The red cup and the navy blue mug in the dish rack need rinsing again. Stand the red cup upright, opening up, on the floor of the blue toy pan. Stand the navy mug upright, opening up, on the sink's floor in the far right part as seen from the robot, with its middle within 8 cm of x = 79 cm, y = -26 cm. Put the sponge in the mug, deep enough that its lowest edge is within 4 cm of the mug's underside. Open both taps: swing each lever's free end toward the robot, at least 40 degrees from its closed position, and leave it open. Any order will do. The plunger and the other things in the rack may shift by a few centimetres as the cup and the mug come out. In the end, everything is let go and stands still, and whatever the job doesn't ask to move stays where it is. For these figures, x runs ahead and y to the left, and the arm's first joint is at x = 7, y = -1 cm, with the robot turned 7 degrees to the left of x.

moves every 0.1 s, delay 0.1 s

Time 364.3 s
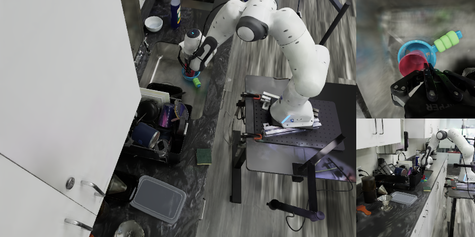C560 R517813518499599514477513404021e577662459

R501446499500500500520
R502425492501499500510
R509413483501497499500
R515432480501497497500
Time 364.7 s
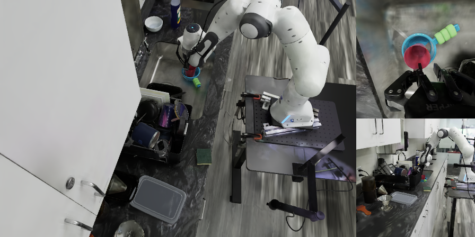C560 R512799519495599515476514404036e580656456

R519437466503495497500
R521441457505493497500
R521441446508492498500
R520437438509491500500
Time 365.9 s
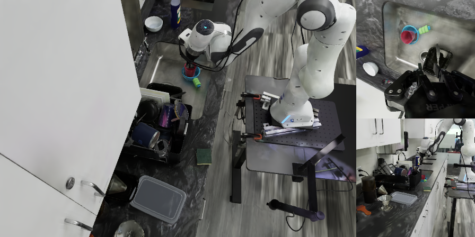C560 R511749477480591536503537407036e617625433

R520442438511491504500
R517446436512491504500
R515450435513490504500
R513460442512491504500
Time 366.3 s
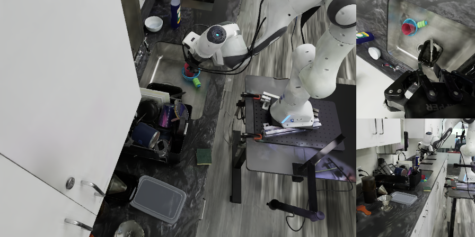C560 R512735459472587541512545411036e631622431

R511469451511492504500
R509476459511494503500
R509484473509496503500
R507486473509496503500
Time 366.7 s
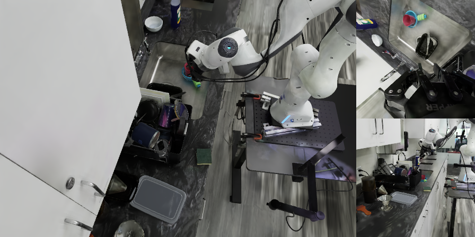C560 R511727443465583544519552417036e639622430

R504487470509495503500
R503486465510495504500
R503487472509496504500
R500487471510496504500
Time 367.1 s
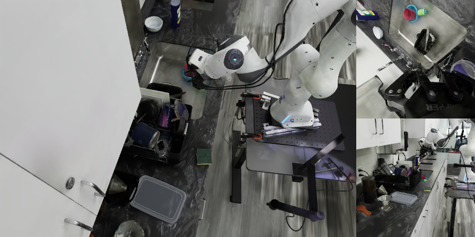C560 R511725431460579546524558422036e640622428

R497487470511496505500
R494487465511495505500
R494489472510496505500
R491491471510496505500
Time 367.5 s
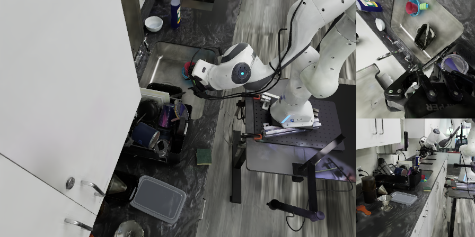C560 R510723420455575548527563428036e639622426

R489493469510496505500
R487493463511495505500
R488494470509497505500
R487494469509496505500
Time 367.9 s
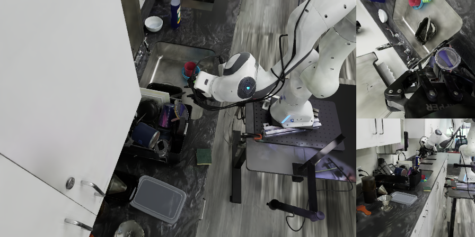C560 R508721408449570550531569435036e636622423

R485493467510496506500
R484492463511495506500
R487492469509496506500
R486493467509496506500
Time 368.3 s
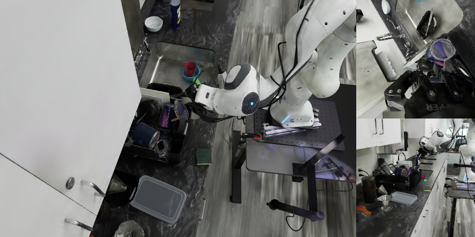C560 R505721396444566550534574442036e631622420

R484492466510495506500
R483491461511494507500
R485492468509496506500
R483496467509495507500
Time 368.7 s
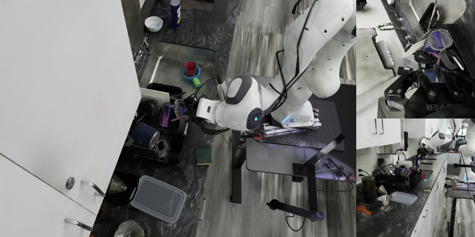C560 R503720386439561550536578449036e627623417

R479498466510494507500
R476500462511493508500
R479500469509495507500
R474507473509494508500
